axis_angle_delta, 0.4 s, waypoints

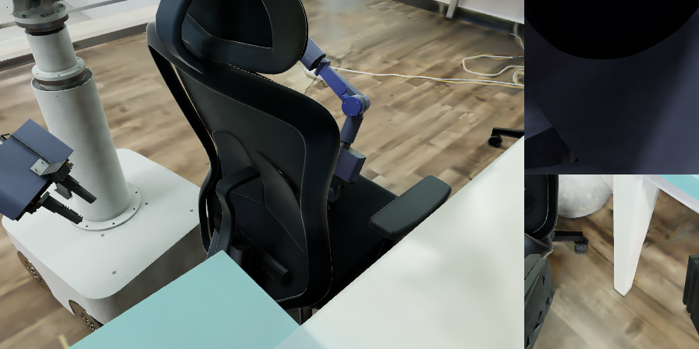R 374 -299 875, 63 34 -70, 48 -88 1, 41. L 496 377 499, -8 -36 -93, -98 19 1, 82. Camera 906 -510 1353, -46 62 -64, 80 60 0

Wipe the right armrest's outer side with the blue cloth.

right position: 0.0 0.0 0.0; gripper: 4.1
left position: 0.1 -0.1 0.0; rotation: -0.82 -0.58 0.01 0.5; gripper: 7.3
